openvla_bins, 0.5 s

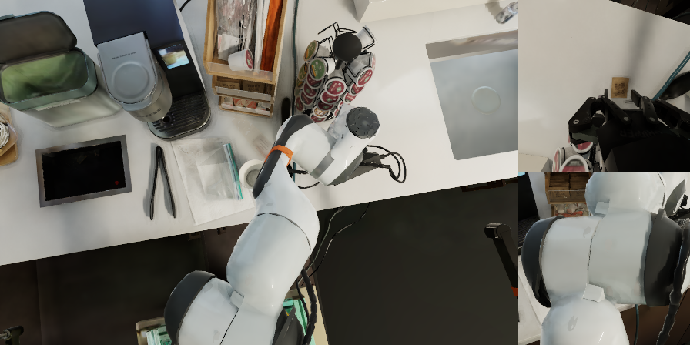R 204 -64 997, 0 11 99, -93 37 -4, 58. Camera 1028, 0 -14 -99

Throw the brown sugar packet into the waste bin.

126 130 138 128 128 128 169
